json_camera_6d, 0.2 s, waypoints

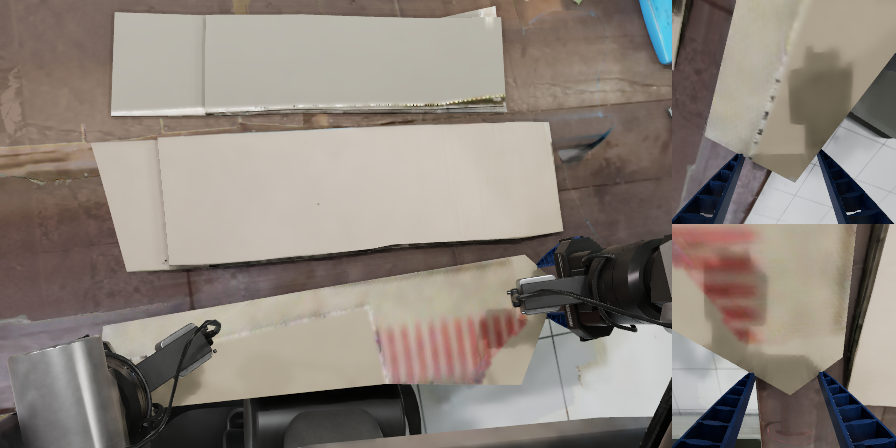R 286 88 881, -24 15 96, -16 -98 11, 61. L -251 187 741, -20 11 97, 54 84 1, 71. Camera 845, 23 -14 -96
{"right": {"position": [0.286, 0.088, 0.881], "rotation": [-0.956, 0.131, -0.263, -0.165, -0.980, 0.112], "gripper": 0.061}, "left": {"position": [-0.251, 0.187, 0.741], "rotation": [0.816, -0.532, 0.225, 0.543, 0.840, 0.014], "gripper": 0.071}}

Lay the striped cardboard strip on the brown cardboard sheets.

{"right": {"position": [0.275, 0.088, 0.877], "rotation": [-0.948, 0.128, -0.290, -0.166, -0.980, 0.109], "gripper": 0.059}, "left": {"position": [-0.239, 0.183, 0.742], "rotation": [0.826, -0.530, 0.193, 0.540, 0.842, 0.003], "gripper": 0.068}}
